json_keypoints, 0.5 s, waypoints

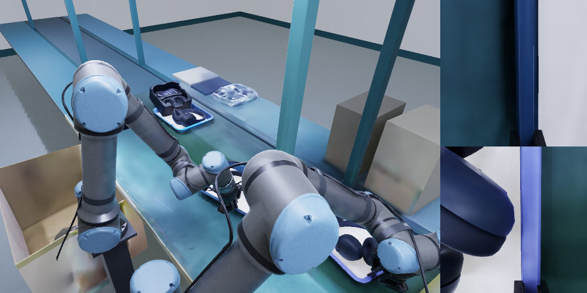R 575 -497 44, 6 38 -93, -15 -91 -38, 11. L 424 -10 43, 36 9 -93, 90 24 37, 11. Camera -140 -644 905, 51 65 -56, 79 -62 0
{"right": {"points": [567.9, -542.5, 154.7, 576.8, -483.3, 49.5, 572.3, -511.6, 37.7]}, "left": {"points": [381.3, -21.2, 154.4, 438.4, -6.2, 48.8, 410.5, -13.6, 37.2]}}

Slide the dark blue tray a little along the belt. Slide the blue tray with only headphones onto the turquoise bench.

{"right": {"points": [569.8, -532.9, 154.9, 578.1, -478.6, 47.8, 575.1, -497.0, 40.1]}, "left": {"points": [349.1, -21.9, 154.4, 401.7, -9.8, 46.7, 383.3, -14.0, 39.2]}}
